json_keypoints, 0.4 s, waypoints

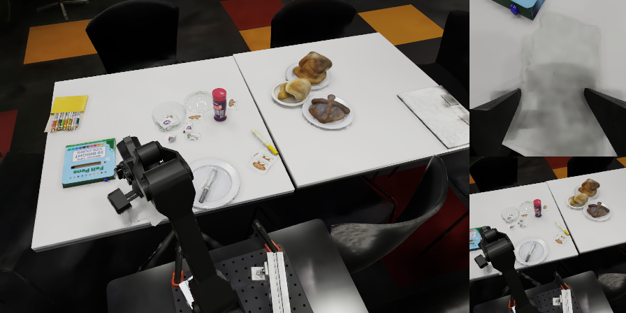R 403 194 17, 35 23 -91, 55 -83 0, 86. Camera -200 0 851, 64 -9 -76, -14 -99 0
{"arm": {"points": [361.3, 165.5, 125.7, 374.1, 237.7, 16.9, 432.7, 149.4, 16.8]}}

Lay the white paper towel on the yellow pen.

{"arm": {"points": [357.7, 163.6, 118.3, 388.7, 203.7, 8.3, 406.7, 177.2, 8.4]}}
